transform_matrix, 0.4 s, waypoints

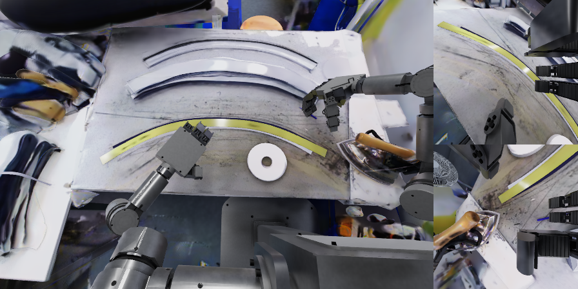R 458 -106 107, -64 -18 -75, -77 7 64, 121, tips -61 -30 152, -100 -165 147, -77 -188 143, -6 -89 62. L 317 363 123, 6 14 -99, 99 -14 4, 61, tips -57 76 133, -69 144 127, -47 171 130, -11 105 32. Camera 124 260 747, 33 3 -94, 4 -100 -2
right matrix: 0.070 -0.766 -0.639 0.458 -0.981 0.065 -0.185 -0.106 0.183 0.639 -0.747 0.107; gripper: 0.121; thumb: -0.061 -0.030 0.152; index: -0.100 -0.165 0.147; middle: -0.077 -0.188 0.143; ring: -0.006 -0.089 0.062
left matrix: 0.128 0.990 0.059 0.317 0.980 -0.135 0.143 0.363 0.150 0.039 -0.988 0.123; gripper: 0.061; thumb: -0.057 0.076 0.133; index: -0.069 0.144 0.127; middle: -0.047 0.171 0.130; ring: -0.011 0.105 0.032

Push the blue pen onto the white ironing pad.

right matrix: 0.073 -0.764 -0.641 0.458 -0.980 0.064 -0.187 -0.106 0.184 0.642 -0.744 0.102; gripper: 0.124; ring: -0.006 -0.089 0.061
left matrix: 0.130 0.990 0.061 0.317 0.980 -0.137 0.145 0.362 0.152 0.041 -0.987 0.123; gripper: 0.065; thumb: -0.057 0.077 0.132; index: -0.068 0.143 0.127; middle: -0.046 0.170 0.130
